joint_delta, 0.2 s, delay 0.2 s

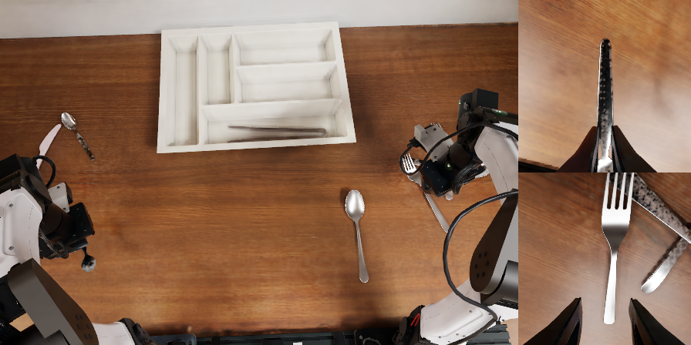R joints -16 102 70 -57 0 -41, 306 -337 71, -1 0 -100, 41 -91 -1, 36. L joints 30 87 56 -60 -1 5, 208 372 74, -6 -2 -100, 42 -91 0, 11. Camera 18 28 898, 37 -1 -93, -3 -100 0

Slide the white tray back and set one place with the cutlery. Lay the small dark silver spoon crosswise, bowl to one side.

R500500500500500500501 L350460559437496570489
